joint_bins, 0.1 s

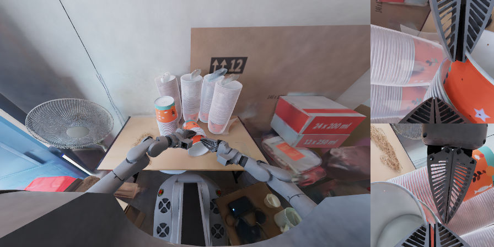R joints -88 -29 -1 -87 -53 51 -2, 327 -80 167, 64 76 -11, 34 -16 93, 4. L joints 77 34 26 -118 54 -2 -30, 379 -29 180, 65 -62 -44, -43 17 -89, 0. Base. Camera -110 22 708, 74 2 -67, 1 -100 -1

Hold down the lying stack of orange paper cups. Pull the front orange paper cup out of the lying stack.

128 128 128 128 128 128 127 2 128 128 128 128 128 128 128 0 128 128 128
